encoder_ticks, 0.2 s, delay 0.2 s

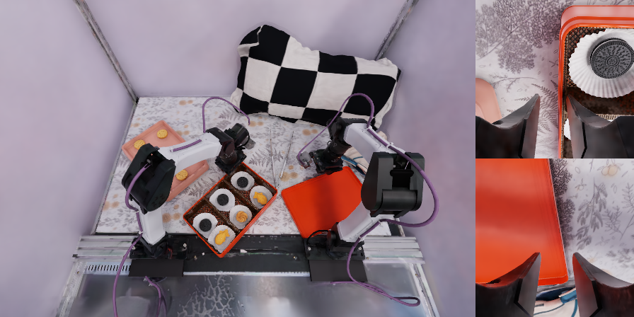R joints -2 98 67 -64 -10 -104, 286 -318 75, -6 17 -98, 98 20 -3, 37. L joints -41 109 78 -45 -1 3, 288 70 63, 21 -13 -97, -68 -73 -5, 27. Camera -122 12 857, 51 2 -86, 1 -100 -2
2027,3159,2812,1321,1935,869,37,1585,3288,2934,1534,2039,2080,27

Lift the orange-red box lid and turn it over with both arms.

2062,3139,2772,1354,1942,809,36,1710,3122,2758,1784,2349,1838,28
